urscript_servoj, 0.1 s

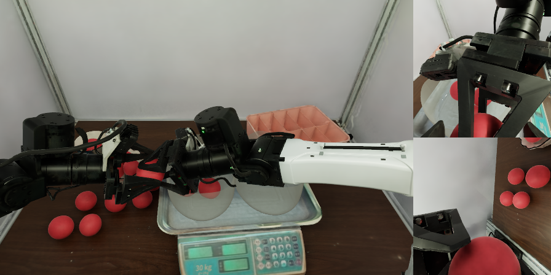R joints 63 107 88 -4 -16 76, 217 126 250, 16 91 -38, 6 -39 -92, 54. L joints -37 58 45 -7 33 20, 213 123 268, 30 -91 -28, -95 -27 -13, 75. Camera -162 14 657, 77 -1 -64, -1 -100 0
servoj([1.1006, 1.8745, 1.5331, -0.0647, -0.2798, 1.3318]) # right
rq_move(110) # right
servoj([-0.6512, 1.0184, 0.7852, -0.1184, 0.5744, 0.3459]) # left
rq_move(52) # left

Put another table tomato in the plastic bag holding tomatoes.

servoj([1.0579, 1.7991, 1.5247, -0.1702, -0.3356, 1.1909]) # right
rq_move(117) # right
servoj([-0.5237, 0.9274, 0.7769, -0.2895, 0.6732, 0.4193]) # left
rq_move(50) # left
